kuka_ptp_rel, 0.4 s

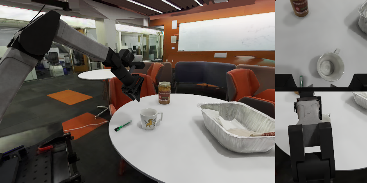R joints 17 128 101 -22 8 3, 535 144 166, 66 6 -75, 17 -98 8, 36. Camera 204 -413 419, 50 81 -31, 84 -53 -3

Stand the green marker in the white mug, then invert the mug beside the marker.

PTP_REL {A1 0.10, A2 1.48, A3 1.71, A4 -0.65, A5 -0.09, A6 -0.01}
